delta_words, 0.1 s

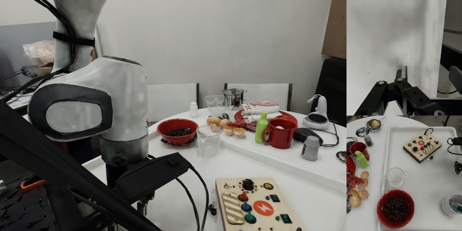R -122 371 299, -10 99 -10, -70 -14 -70, 60. Camera 399, -3 38 92, 100 7 0

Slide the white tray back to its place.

R left 2 down 3 tipaway 0 close 1
